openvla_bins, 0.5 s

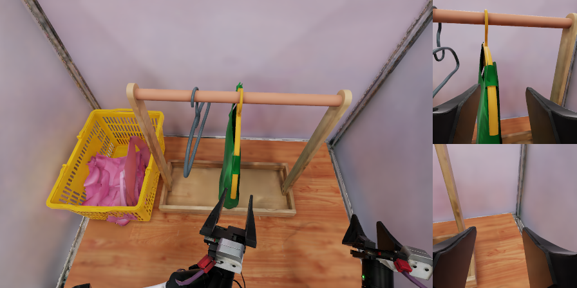R 380 197 556, 26 -89 38, 96 22 -16, 55. L 48 119 495, 23 -97 7, 96 21 -17, 56. Camera 949, 0 -58 -82

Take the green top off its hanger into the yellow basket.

128 128 128 128 128 128 159 131 99 144 114 118 119 160
